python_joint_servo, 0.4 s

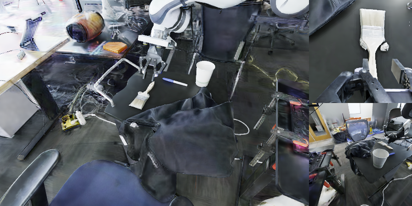R joints -7 70 -6 -54 45 111 53, 757 3 66, 0 60 -80, 100 7 6, 42. Camera 425 591 547, 33 -64 -69, -90 -44 -2
arm.servo_j([-0.123, 1.219, -0.106, -0.947, 0.785, 1.929, 0.917])
arm.gripper.move(0.042)

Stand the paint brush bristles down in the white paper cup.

arm.servo_j([-0.142, 1.283, -0.094, -0.855, 0.782, 1.888, 0.968])
